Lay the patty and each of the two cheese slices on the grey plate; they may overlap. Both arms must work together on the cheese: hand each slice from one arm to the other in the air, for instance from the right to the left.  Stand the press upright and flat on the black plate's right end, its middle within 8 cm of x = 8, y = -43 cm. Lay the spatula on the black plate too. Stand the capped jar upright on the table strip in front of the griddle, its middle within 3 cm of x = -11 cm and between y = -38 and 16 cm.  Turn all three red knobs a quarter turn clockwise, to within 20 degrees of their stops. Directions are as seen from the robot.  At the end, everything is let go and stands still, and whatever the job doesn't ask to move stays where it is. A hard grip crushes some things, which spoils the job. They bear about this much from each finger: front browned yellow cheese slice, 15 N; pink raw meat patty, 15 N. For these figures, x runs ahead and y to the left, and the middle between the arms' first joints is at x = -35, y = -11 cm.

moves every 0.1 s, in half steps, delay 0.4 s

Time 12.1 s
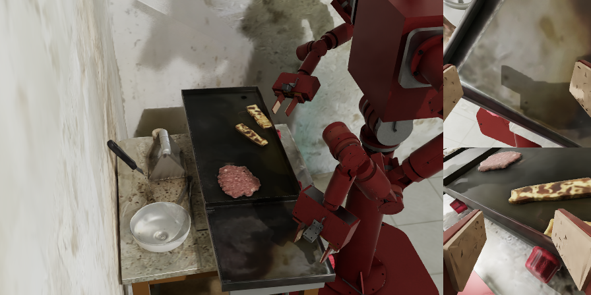C537 R544752628452541423422521559045e623722741 L550753482478598498428485568074e602737510

R476492535534456517500e397480511
R478488541534462515500e407474510
R479486545532466515500e418470510
R479484547526470512500e432470510
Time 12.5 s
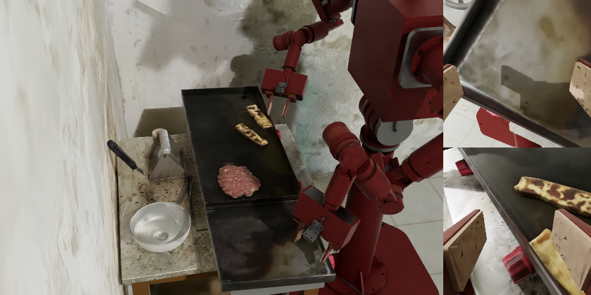C537 R540753627471554421407502536045e603724743 L550753482478598498428485568074e602737510

R481484544523476510500e446472508
R487486534517484507500e461478506
R493490521510490503500e479486503
R497496510e492494501
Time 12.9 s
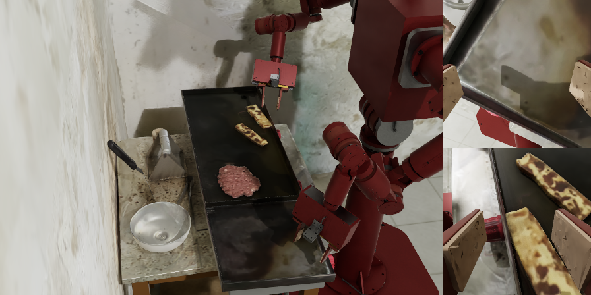C537 R536751637487572431401484502045e582719745 L550753482478598498428485568074e602737510

hold
hold
hold
hold
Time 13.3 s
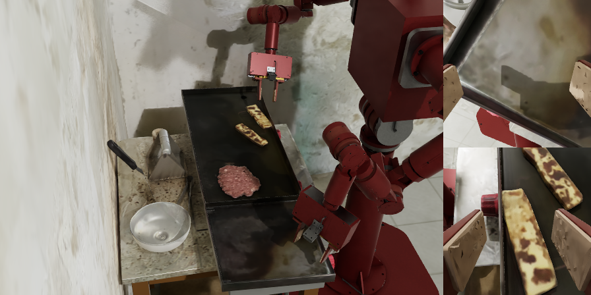C537 R534749642492578438403481489045e575715746 L550753482478598498428485568074e602737510

R495504503504500501500e493502495
R486516510512494500500e474504484
R477524519523486497500e450504468
R469524528531480495500e430502455
R465518533535478493500e421496445
R466508537535478493500e419490445
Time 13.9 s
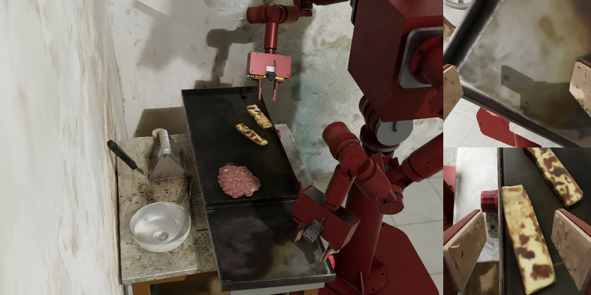C537 R533750644492580440403481487045e573714745 L550753482478598498428485568074e602737510

R470498536533478493500e427484448
R477492531528482492500e440482456
R485490518517490495500e462486472
R495494507506496499500e485494490
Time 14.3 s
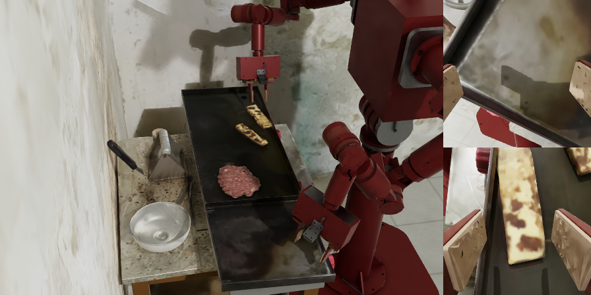C537 R527754651503591460405490470045e560714736 L550753482478598498428485568074e602737510

hold
hold
hold
hold
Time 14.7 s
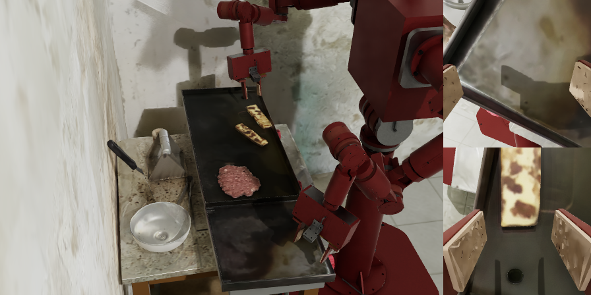C537 R523753656511596476409500459045e549711729 L550753482478598498428485568074e602737510

R501512496500500500505
R501522492500500500505
R503526490
R503528490
R503528490e513522484
R502526490e515524484
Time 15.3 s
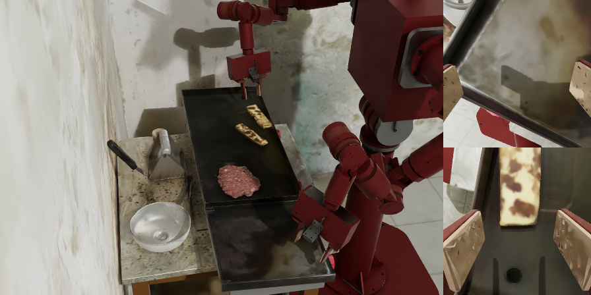C537 R523754656511597476409500459049e549712728 L550753482478598498428485568074e602737510

R503526490
R503526492
R501518494
R501508496500500500495
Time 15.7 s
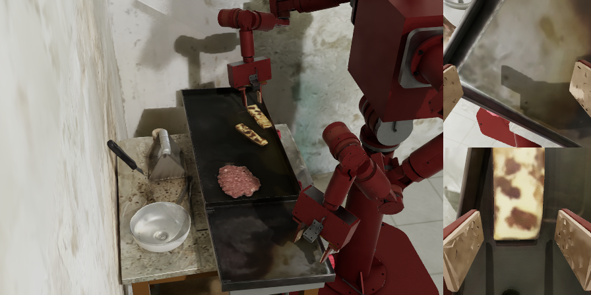C537 R523760654511597477409500459050e551715727 L550753482478598498428485568074e602737510

R500502498500500500495
R500500500500500500493
R500500500500500500493
R502500500500500500493
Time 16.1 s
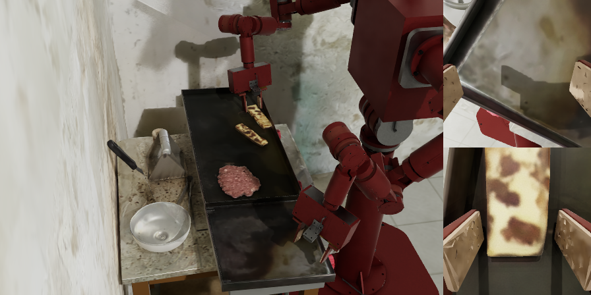C537 R523764652511597476409500459048e553717726 L550753482478598498428485568074e602737510

R500500500500500500493
R500500500500500500493
R500500500500500500495
R500500500500500500495
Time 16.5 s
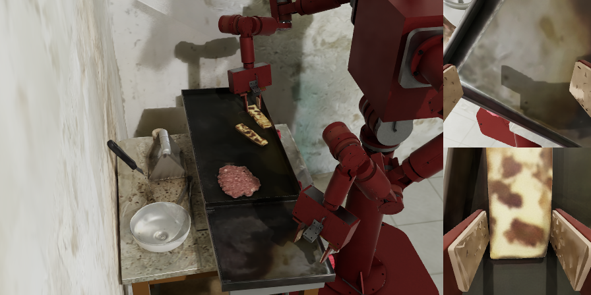C537 R523764652511597476409500459041e553717725 L550753482478598498428485568074e602737510

R500488500500500500506
R498476500
R498474500
R496472499
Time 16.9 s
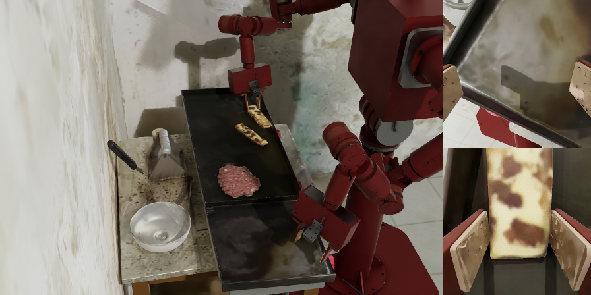C537 R523764652511597476409500459040e553717725 L550753482478598498428485568074e602737510

R498472500
R498470500e492500487
R496470499e493502483
R498478498
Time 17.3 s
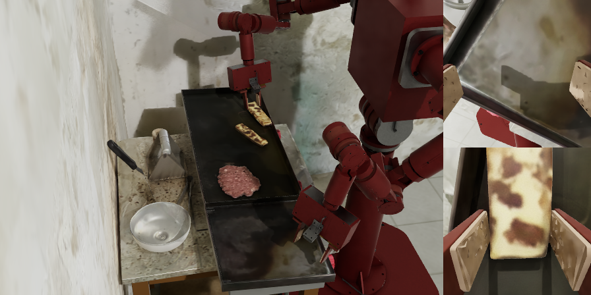C537 R523761653511597477409501459040e551716725 L550753482478598498428485568074e602737510

R500490500
hold
hold
hold
